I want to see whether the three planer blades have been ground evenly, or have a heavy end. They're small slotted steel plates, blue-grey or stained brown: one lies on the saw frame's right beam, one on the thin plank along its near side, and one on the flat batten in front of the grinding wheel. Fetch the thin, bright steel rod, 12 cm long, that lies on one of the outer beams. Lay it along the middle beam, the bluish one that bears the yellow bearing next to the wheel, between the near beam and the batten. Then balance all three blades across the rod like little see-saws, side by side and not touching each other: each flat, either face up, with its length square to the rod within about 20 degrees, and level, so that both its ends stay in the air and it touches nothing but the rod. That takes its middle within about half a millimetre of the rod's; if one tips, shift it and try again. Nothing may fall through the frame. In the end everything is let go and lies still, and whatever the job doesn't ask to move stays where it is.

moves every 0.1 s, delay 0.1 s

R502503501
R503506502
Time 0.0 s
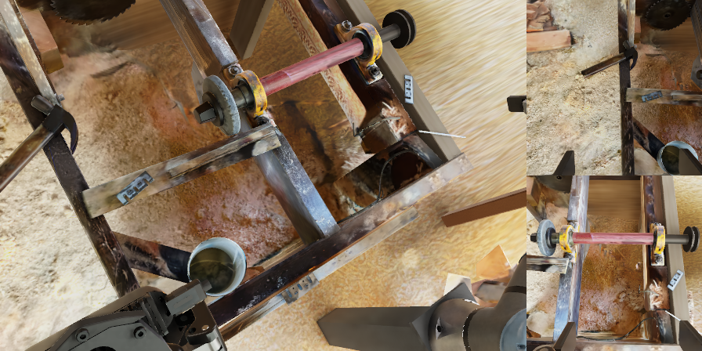C568 R625615323475589538585501553088 L492610247473586543586501551088

R512521507499497499500
R520535511498494497500
R532555517497487494500
R541572522495481491500
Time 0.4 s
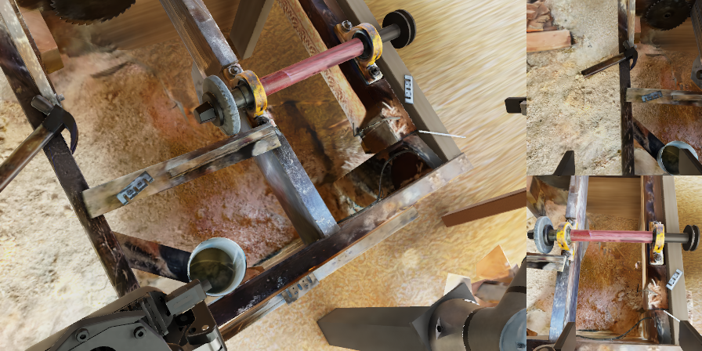C568 R628621325475590537583500556088 L492610247473586543586501551088

R548584526494474488500
R553591528492469487500
R556595529491465485500
R557597529490463484500
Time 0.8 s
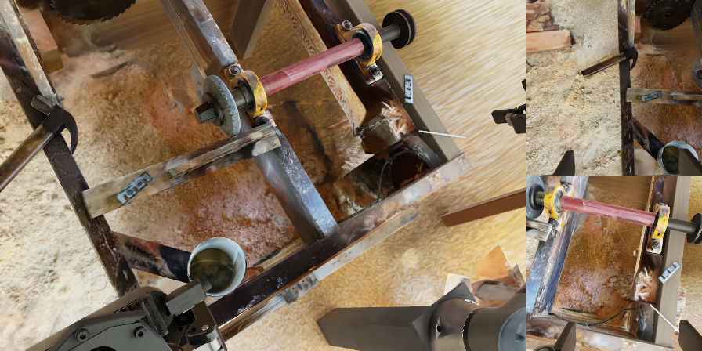C568 R639641331478594527569495573088 L492610247473586543586501551088

R558597528490462484500
R558598528490461483500
R558598528490462484500
R558598528490462484500
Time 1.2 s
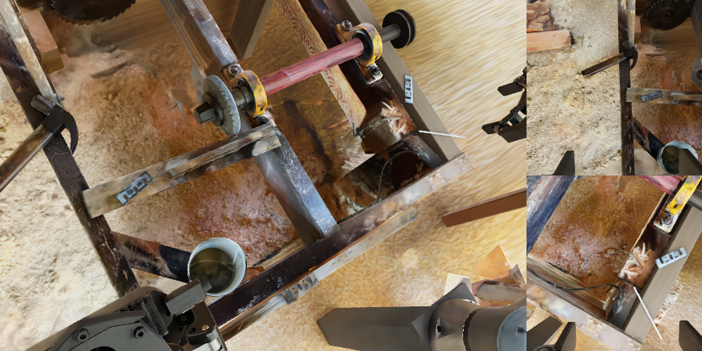C568 R653664339486598513541494591088 L492610247473586543586501551088

R556593527491466486500
R553588526492470487500
R545574521494476490500
R537562518495482492500
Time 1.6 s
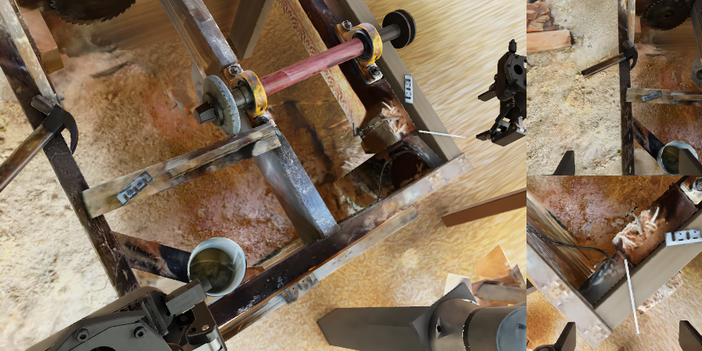C568 R666686345495600503514498599088 L492610247473586543586501551088

R527544512497488495500
R518530508498492496500
R511518504499495498500
R506510502
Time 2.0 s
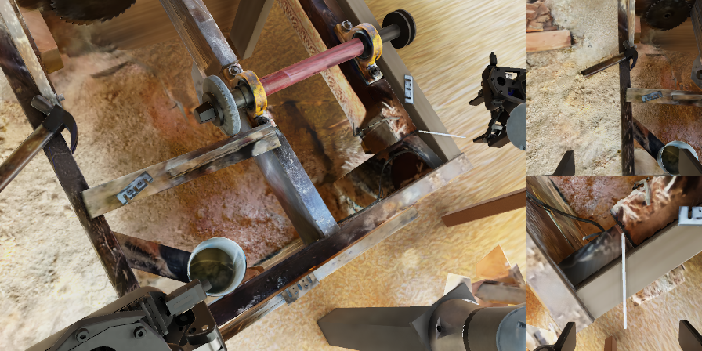C568 R672696348499600500504500600088 L492610247473586543586501551088

R503506501
R502503500
R501502500
hold
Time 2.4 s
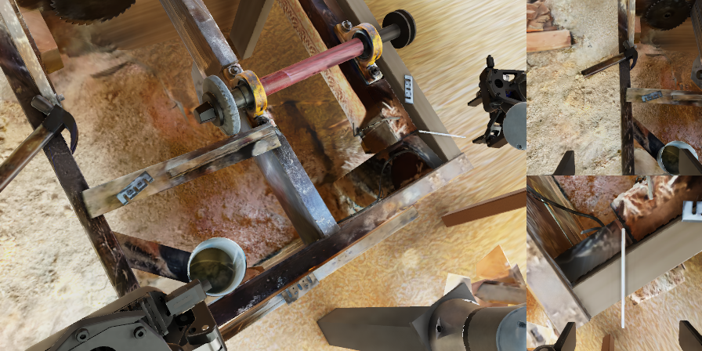C568 R672697349500600500503500600088 L492610247473586543586501551088

hold
hold
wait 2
R502501500500501500460
R503502500500501500460
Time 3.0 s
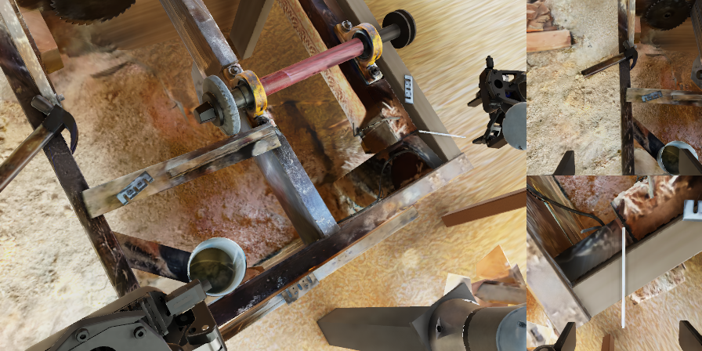C568 R673697349500600500503500600088 L492610247473586543586501551088

R507506500500501500460
R511510500
R513517500500500500460
R515523500500499500460
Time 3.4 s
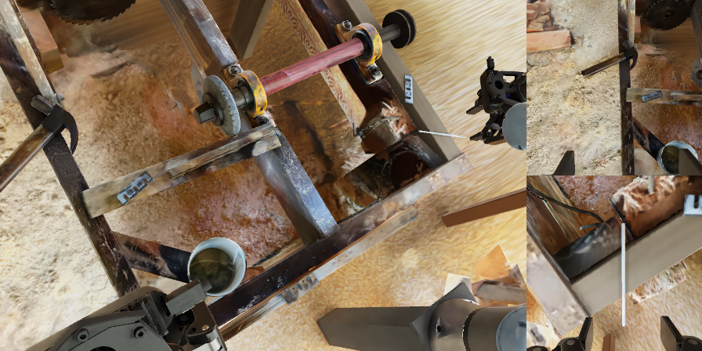C568 R675699349500600500504500600048 L492610247473586543586501551088

R514528500500499500463
R513531500500499500463
R510529500500500500472
R507527500500500500486
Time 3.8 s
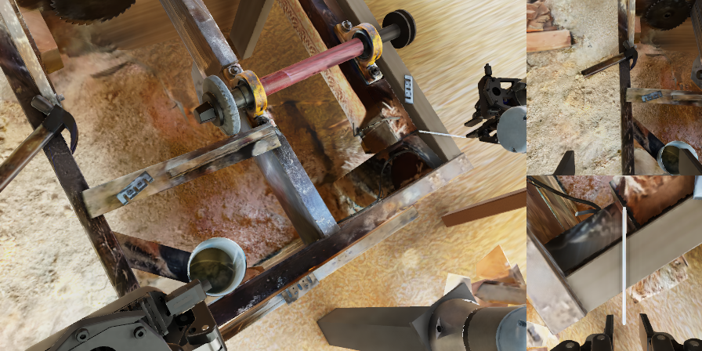C568 R678706349500600500503500600014 L492610247473586543586501551088

R504520500
R502515500
R501509500
R500505500
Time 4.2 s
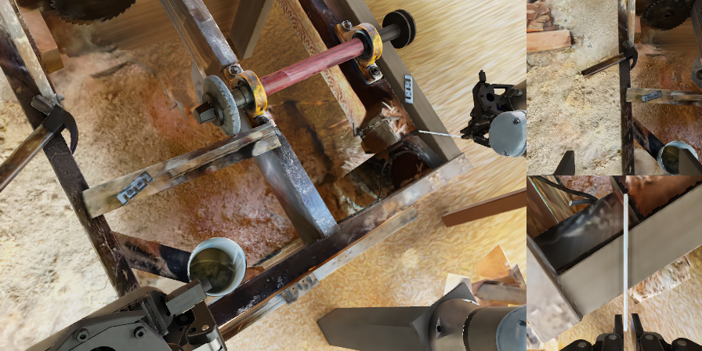C568 R679711349500600500503500600011 L492610247473586543586501551088

R500503500
hold
hold
hold
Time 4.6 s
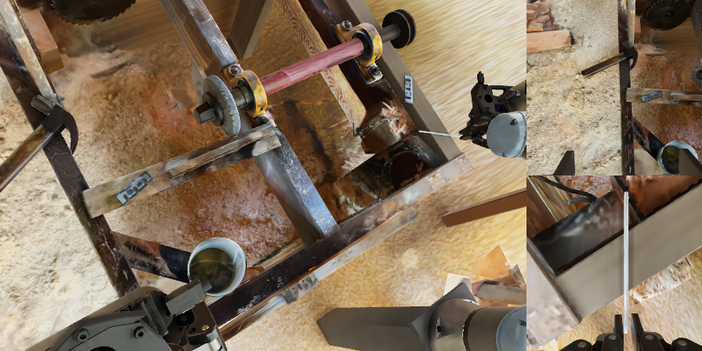C568 R679711349500600500503500600011 L492610247473586543586501551088

R500501500
R500502500
R500503500
R500504500
R500503500
R500503500
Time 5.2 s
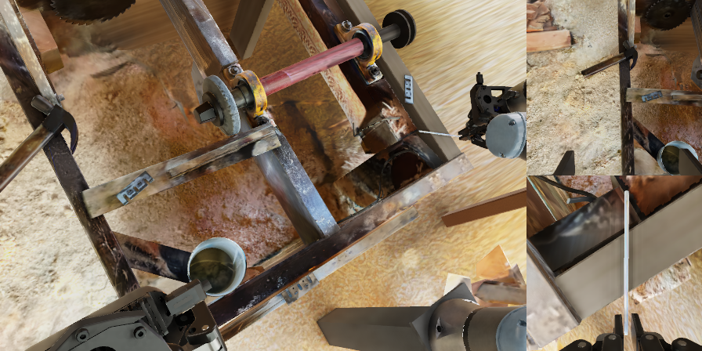C568 R679712349500600500503500600011 L492610247473586543586501551088

hold
hold
hold
hold
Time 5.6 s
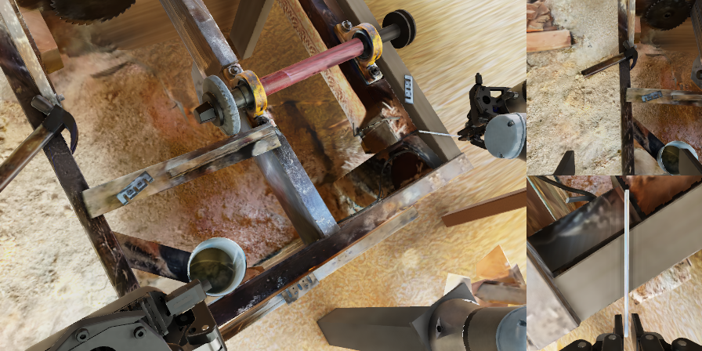C568 R679713349500600500503500600011 L492610247473586543586501551088

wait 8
R500500500500500500489
R500500500500500500489
R500500500500500500489
hold
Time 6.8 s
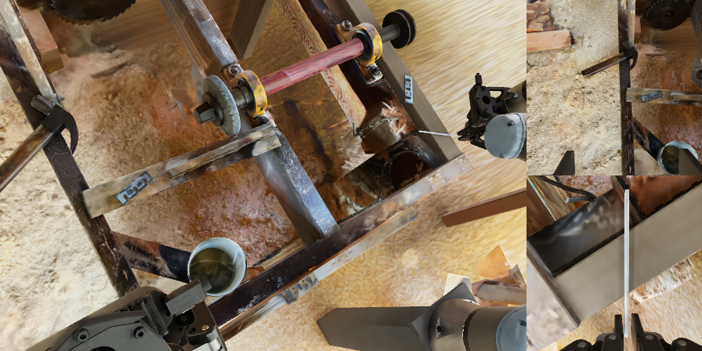C568 R679713349500600500503500600003 L492610247473586543586501551088

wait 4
R500497500
R500493500
R498477499500502500498
R496460499500505500498
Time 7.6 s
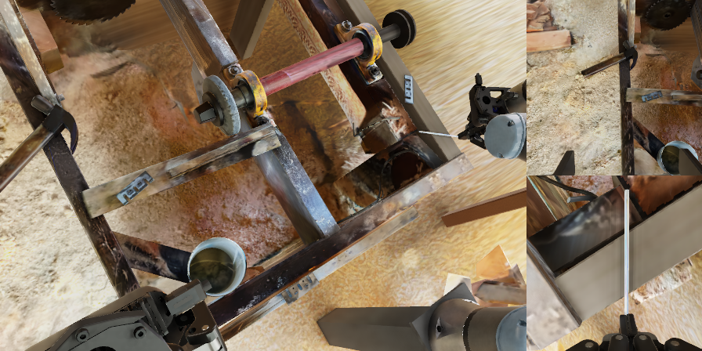C568 R679712348500600500503500600002 L492610247473586543586501551088

R477450490500510500498
R459446480500515500498
R438458468501520500498
R423470460501523500498
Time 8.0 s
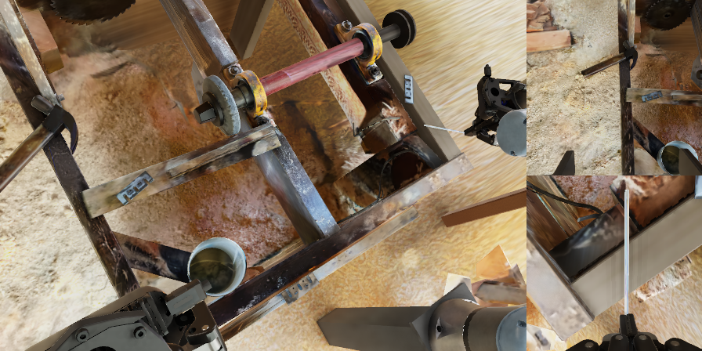C568 R673700346500600500512500599002 L492610247473586543586501551088

R414484453500526500498
R409492450500528500498
R406496448500530500498
R405498447500531500498
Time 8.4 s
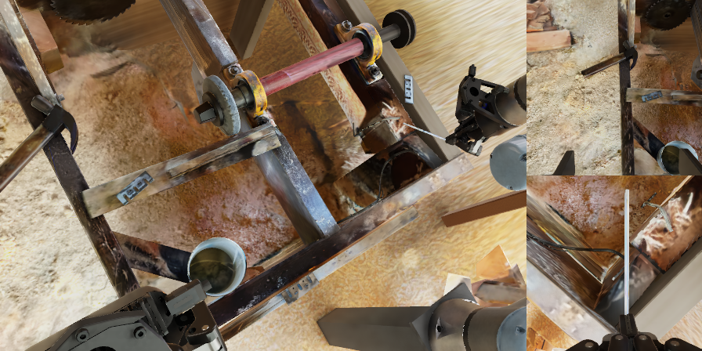C568 R652697335500600500534500594002 L492610247473586543586501551088

R404499446500532500498
R404500446500532500498
R404500446500532500498
R404500446500531500498
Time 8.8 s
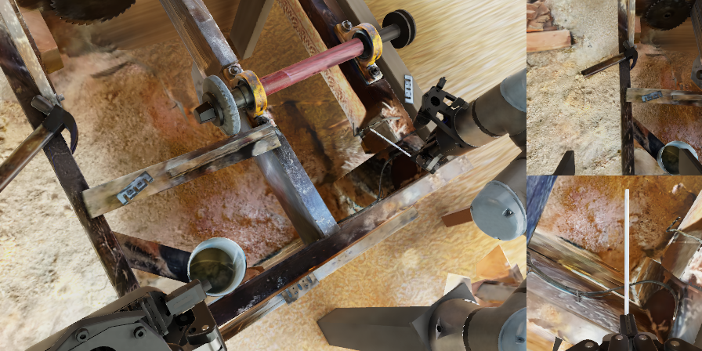C568 R628696322500600500558500582002 L492610247473586543586501551088

R404501446500530500498
R405503446500529500498
R410509449500526500498
R415515453500523501498
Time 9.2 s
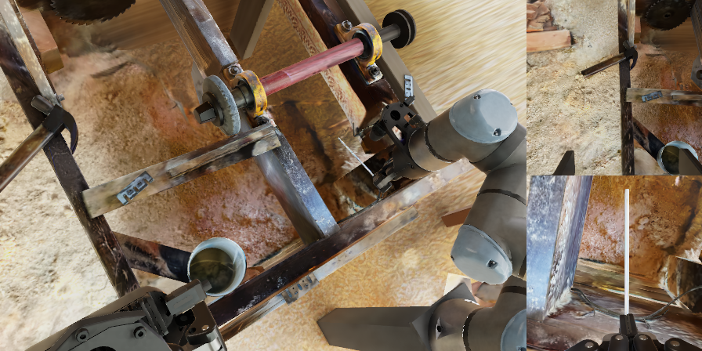C568 R606697310501600500576500565002 L492610247473586543586501551088

R429519461500518501498
R442521468500514501498
R459518478500509501498
R473513485500506500498
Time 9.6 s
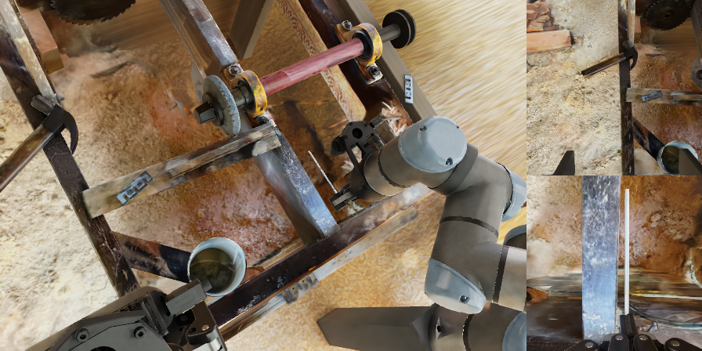C568 R589702301500600500585500553002 L492610247473586543586501551088

R483508491500503500498
R490504495
R494502498
R496501499
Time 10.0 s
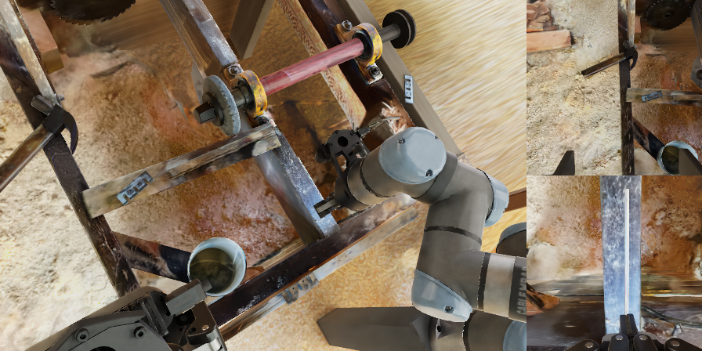C568 R586704299501600500586500551002 L492610247473586543586501551088

R497500500
hold
hold
hold
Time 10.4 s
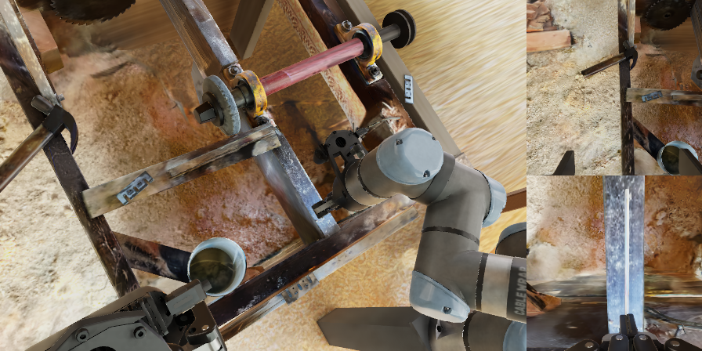C568 R585704299500600500586500551002 L492610247473586543586501551088

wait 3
R501503500
R501505500
R502511500
R503516500500499500498
R503519500
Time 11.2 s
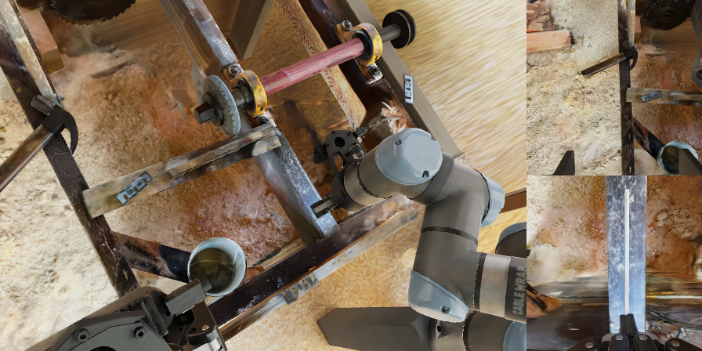C568 R585705299500600500586500551002 L492610247473586543586501551088

R503520500
R503519500
R502516500500499500498
R502512500
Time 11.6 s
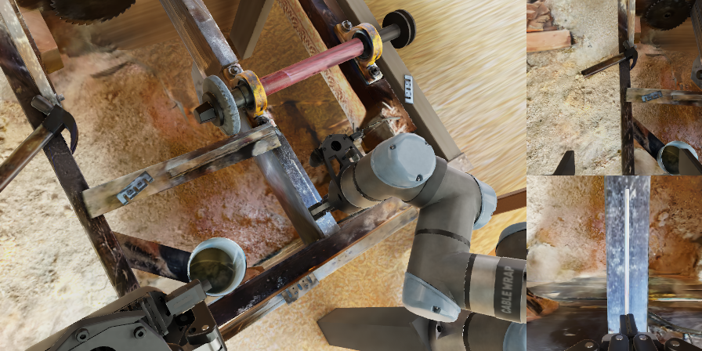C568 R585710299500600500586500551002 L492610247473586543586501551088

R502509500
R502506500
R502504500
R502503500
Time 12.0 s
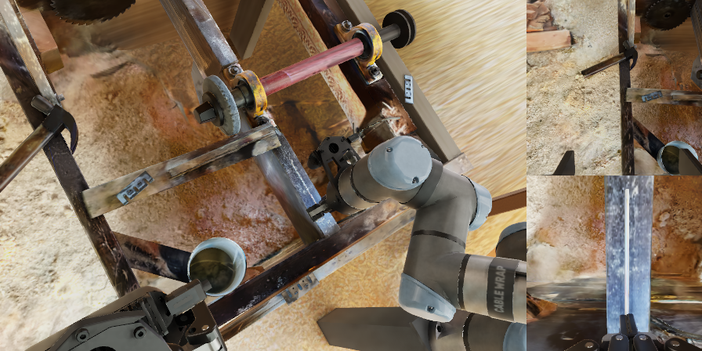C568 R585711299499600500585500552002 L492610247473586543586501551088

R502502500
R502501500
hold
hold
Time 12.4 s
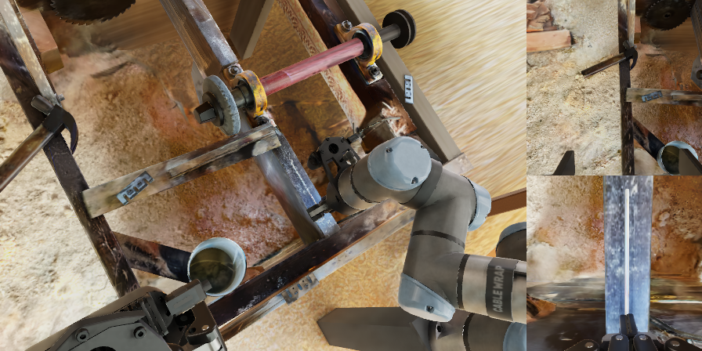C568 R586712299500600500585500552002 L492610247473586543586501551088

hold
R500500500500500500520
R500500500500500500520
R500500500500500500520
R500500500500500500520
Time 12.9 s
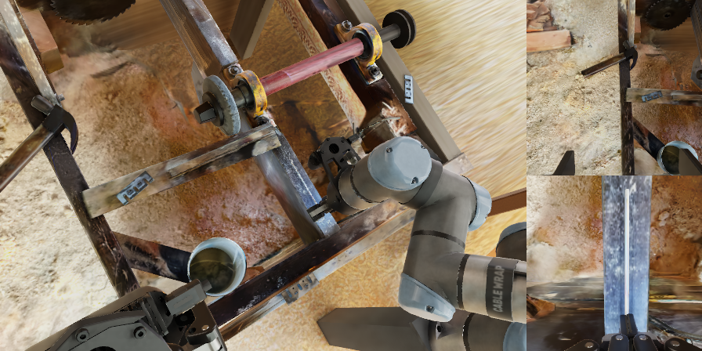C568 R586712299500600500585500552012 L492610247473586543586501551088

R500500500500500500510
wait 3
R500496500
R500492500
R502475502500497500540
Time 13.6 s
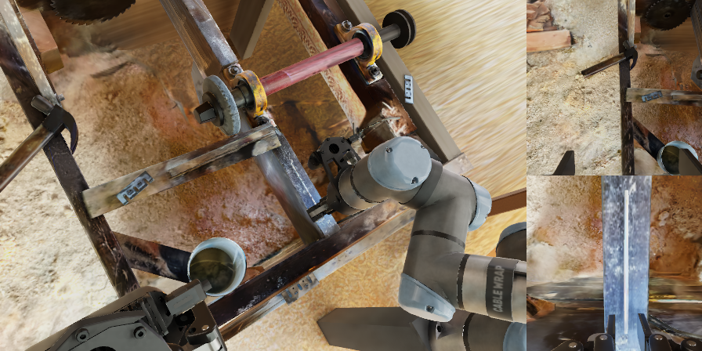C568 R586712299500600500585500552022 L492610247473586543586501551088

R503459505500495500540
R518453524500489500540
R533452542500484500540
R548464561500479500540
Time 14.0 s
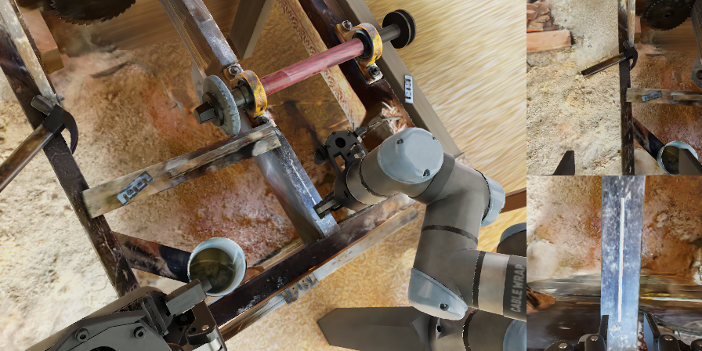C568 R588703302500600500582500557048 L492610247473586543586501551088

R559475573500475500539
R566485581500472501525
R570492585500470501525
R573496587500468500517
